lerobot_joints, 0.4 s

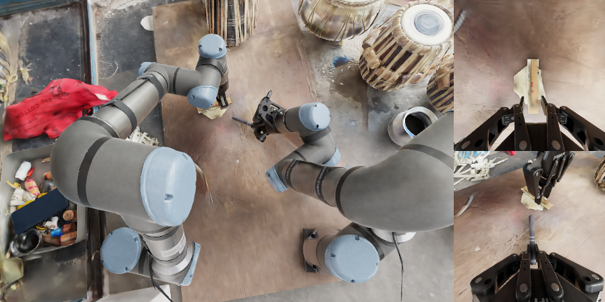R joints -54 -109 -141 7 104 -27, 429 -71 30, 22 46 -86, 92 -39 2, 13. L joints -100 -113 -105 -54 88 -120, 526 61 30, -5 -3 -100, 94 33 -6, 42. Camera 82 -3 968, 26 4 -97, 3 -100 -3
{"right_j1.pos": -53.6, "right_j2.pos": -108.5, "right_j3.pos": -140.6, "right_j4.pos": 6.8, "right_j5.pos": 104.2, "right_j6.pos": -27.3, "right_grip.pos": 15, "left_j1.pos": -100.4, "left_j2.pos": -113.3, "left_j3.pos": -105.2, "left_j4.pos": -53.9, "left_j5.pos": 87.7, "left_j6.pos": -120.2, "left_grip.pos": 48}

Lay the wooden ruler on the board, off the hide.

{"right_j1.pos": -53.7, "right_j2.pos": -109.7, "right_j3.pos": -140.6, "right_j4.pos": 7.7, "right_j5.pos": 104.4, "right_j6.pos": -26.7, "right_grip.pos": 0, "left_j1.pos": -100.8, "left_j2.pos": -114.0, "left_j3.pos": -105.1, "left_j4.pos": -53.7, "left_j5.pos": 88.4, "left_j6.pos": -120.6, "left_grip.pos": 48}
